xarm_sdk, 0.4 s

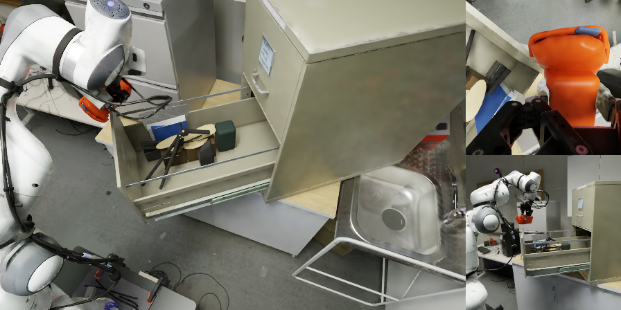R 532 118 537, 4 47 -88, 16 87 47, 57. Camera 149 -455 1115, 52 21 -83, 40 -92 2
arm.set_servo_cartesian([531.6, 118.1, 536.9, 152.2, -2.6, 170.8])
arm.set_gripper_position(550)

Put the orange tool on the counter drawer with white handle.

arm.set_servo_cartesian([555.2, 179.8, 539.7, 148.7, -1.1, 178.0])
arm.set_gripper_position(166)
